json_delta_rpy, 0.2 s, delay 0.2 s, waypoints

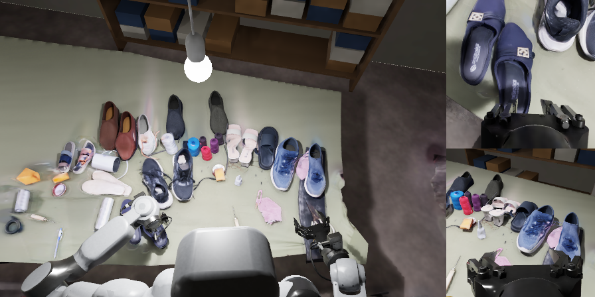R 300 -339 265, 79 19 -58, 25 -97 2, 88. L 309 236 126, 3 1 -100, 51 -86 0, 38. Camera 3 -39 1446, 45 0 -89, -5 -100 -2

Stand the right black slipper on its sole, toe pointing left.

{"left": {"position": {"x": 10.7, "y": 6.5, "z": -13.0}, "rotation": {"roll": 0.0, "pitch": 0.0, "yaw": 0.1}, "grip": 0.43}}
